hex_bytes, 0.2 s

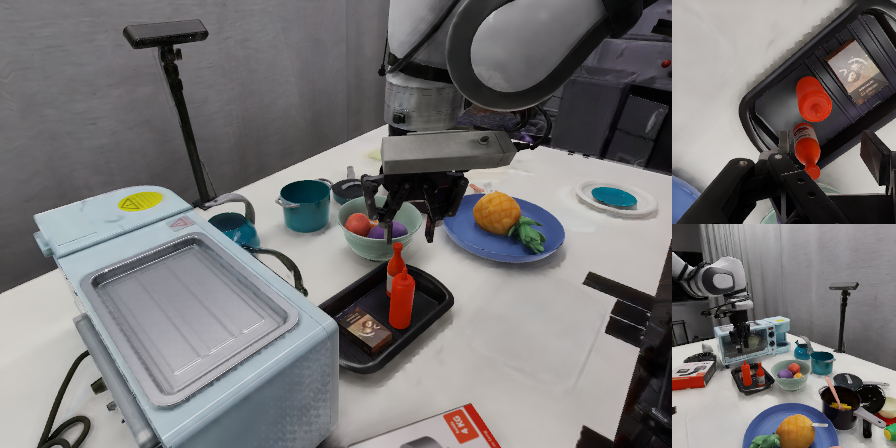R 99 323 469, 0 100 0, -100 0 -6, 56. Camera 498, -1 54 84, 100 1 0

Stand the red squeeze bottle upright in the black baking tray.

done
